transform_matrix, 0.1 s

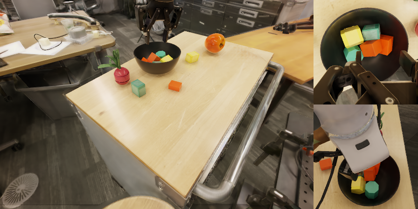R 679 6 114, 12 6 -99, 41 90 11, 62. Camera 359 392 313, 46 -54 -70, -78 -63 -2
matrix: -0.903 0.412 0.119 0.679 0.421 0.905 0.063 0.006 -0.081 0.107 -0.991 0.114; gripper: 0.062

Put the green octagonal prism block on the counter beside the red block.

matrix: -0.793 0.609 0.023 0.699 0.608 0.793 -0.025 -0.017 -0.033 -0.006 -0.999 0.104
